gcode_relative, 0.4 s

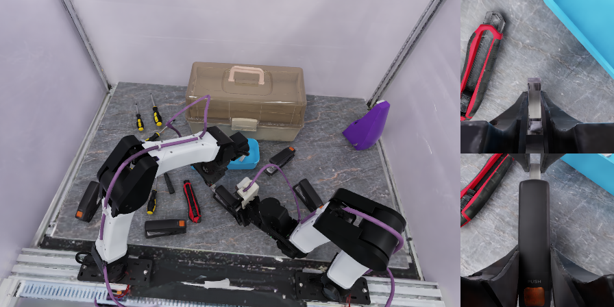R 218 -14 48, 60 73 -32, 77 -64 0, 29. L 289 72 58, 25 36 -90, 77 -64 -4, 11. Camera -127 -19 854, 55 3 -83, 7 -100 1

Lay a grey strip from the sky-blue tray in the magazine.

T1 G91 G1 X0.0 Y0.0 Z0.0 A0.0 B0.0 C0.0 S0.0
T2 G91 G1 X-0.3 Y0.3 Z-7.2 A0.8 B0.7 C0.0 S0.0
